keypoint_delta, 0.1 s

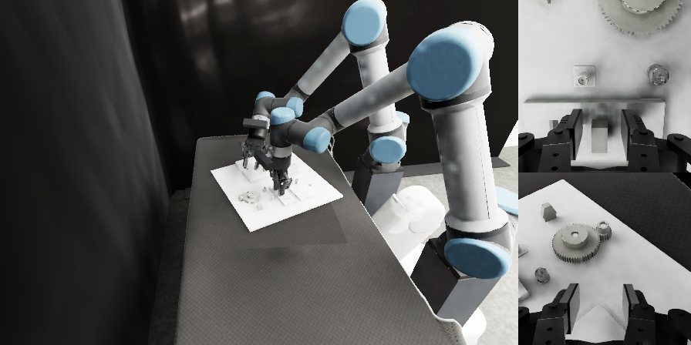R -35 620 936, -21 64 -74, -96 0 27, 34. L 68 658 835, 0 100 0, -45 0 89, 30. Camera 696, 0 57 82, 100 1 0

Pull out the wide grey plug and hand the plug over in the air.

R500500500504500499496500502 L501501499513500473487500527
